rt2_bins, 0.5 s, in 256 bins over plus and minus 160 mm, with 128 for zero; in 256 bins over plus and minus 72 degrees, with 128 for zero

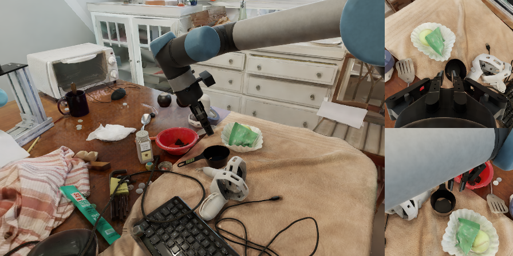R 695 -66 113, -41 -16 -90, -63 76 16, 21. Camera 381 527 518, 45 -73 -52, -85 -52 -1

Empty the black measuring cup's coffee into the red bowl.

0 129 129 144 132 123 127 189
